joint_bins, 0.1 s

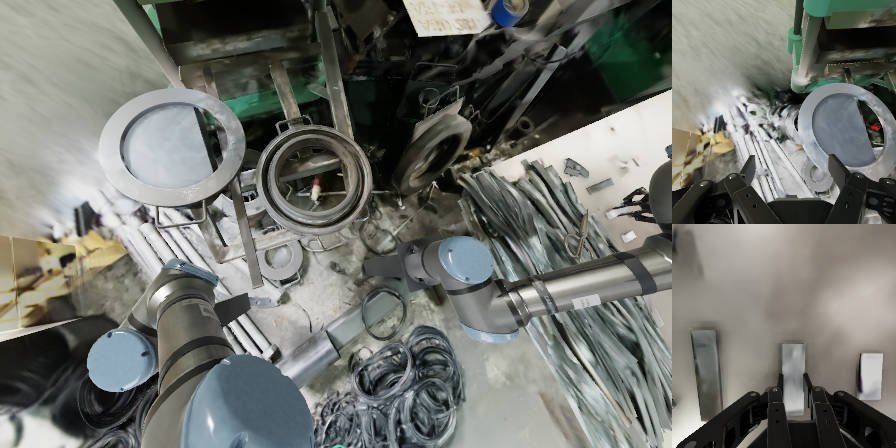R joints -172 -144 -57 -70 90 1, -16 -1206 20, -1 0 -100, -99 -12 1, 27. L joints -44 -54 -111 -87 71 42, 370 447 405, 44 -1 -90, 0 -100 1, 88. Camera 72 2 759, 16 -16 -97, -26 -96 12

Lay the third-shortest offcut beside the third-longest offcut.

128 128 128 128 128 128 12 128 128 128 128 128 128 255
